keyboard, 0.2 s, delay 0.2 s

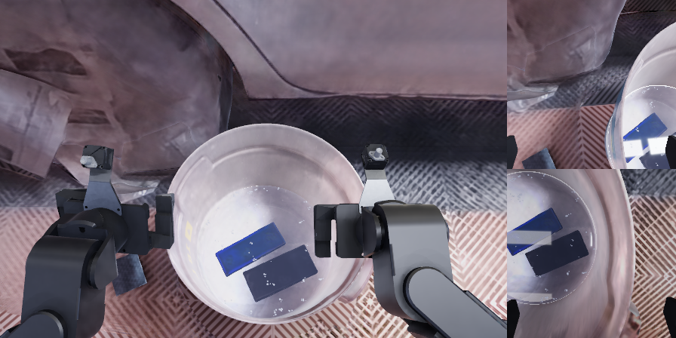R 148 577 172, -5 95 30, 100 4 3, 99. L -167 546 208, 13 70 70, 99 -8 -11, 99. Camera 896, 0 91 42, 100 0 0

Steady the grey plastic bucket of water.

L> d2 f2 s5 k3 q1
